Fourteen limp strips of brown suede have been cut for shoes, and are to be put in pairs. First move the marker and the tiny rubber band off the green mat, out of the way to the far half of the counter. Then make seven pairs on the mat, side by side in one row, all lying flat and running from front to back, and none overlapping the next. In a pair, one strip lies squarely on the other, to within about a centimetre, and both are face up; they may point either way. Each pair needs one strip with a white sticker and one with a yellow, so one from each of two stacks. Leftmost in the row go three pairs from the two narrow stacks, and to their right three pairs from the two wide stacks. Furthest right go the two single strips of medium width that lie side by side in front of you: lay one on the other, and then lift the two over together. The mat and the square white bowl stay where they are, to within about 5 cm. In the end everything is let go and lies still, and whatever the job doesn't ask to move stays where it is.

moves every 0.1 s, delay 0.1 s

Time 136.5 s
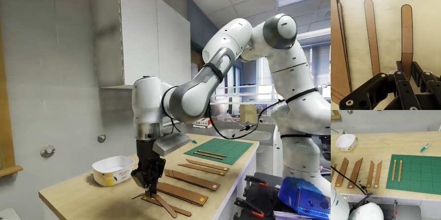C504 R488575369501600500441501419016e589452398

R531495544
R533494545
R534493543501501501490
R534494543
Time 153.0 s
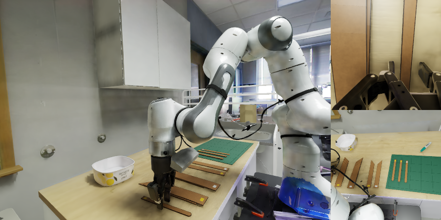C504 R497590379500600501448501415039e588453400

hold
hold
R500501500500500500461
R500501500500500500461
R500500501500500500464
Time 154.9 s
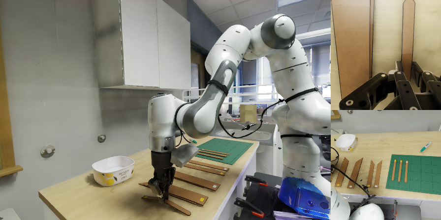C504 R497585380500600502447501415016e591451400

R511460512
R511473510
R509485506
R507495500498498499490
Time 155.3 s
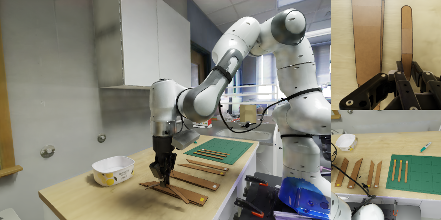C504 R499575383499600503446502416016e599447400

R504500497498498499490
R503501496497498499490
R501500496497498499490
R500500497
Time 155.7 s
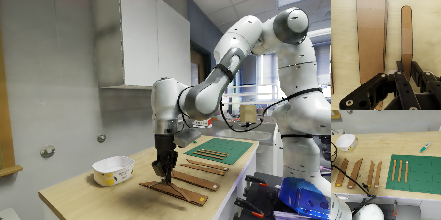C504 R500574384500600502447502415016e600447400

hold
hold
hold
hold
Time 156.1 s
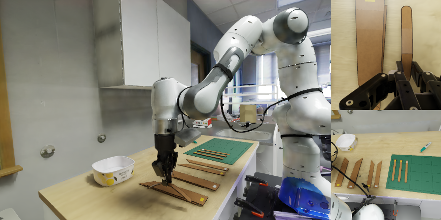C504 R500574383500600500448500415016e600447400

R506499512
R513499523500501500490
R521498535501502500490
R527497541
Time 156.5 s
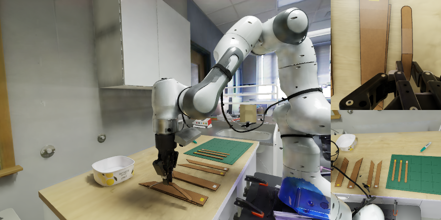C504 R501574386501600500448501415016e602446401

R530496543501503501490
R531496542500503501490
R530496540500503502490
R529497540500502502490
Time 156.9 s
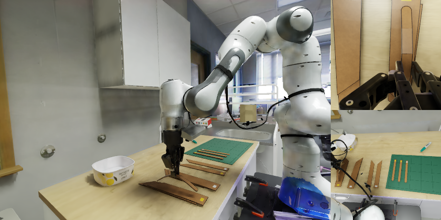C504 R509574399503600500445502416016e608444402

R528497540501502503490
R527497539501502503490
R526497540501502503490
R526497540500502503490
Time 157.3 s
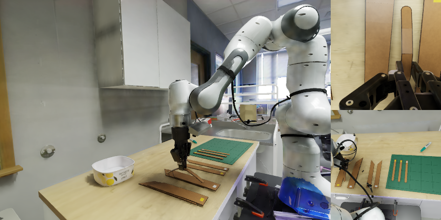C504 R518573411503600500443502418016e615442403

R525498540500502503490
R525498541500502504490
R525498541501502504490
R524498540501502504490
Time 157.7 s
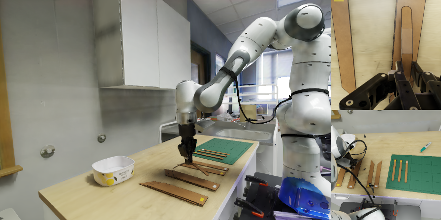C504 R526573423503600500442502419016e621442404

R524497540501502503490
R524497541502502503490
R524498541502502503490
R525498543502502502490
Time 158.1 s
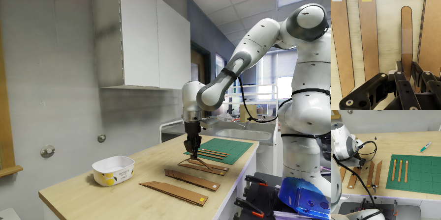C504 R534572435502600498439500421016e626441404

R525498544503502502490
R525498544503501502490
R525498544503501502490
R526498544503501502490
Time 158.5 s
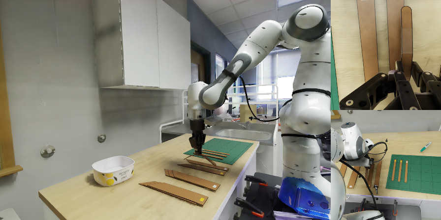C504 R541572447502600498437499422016e629441405

R525498544503501501490
R526498545503501501490
R526498545503501501490
R525498545503500501490
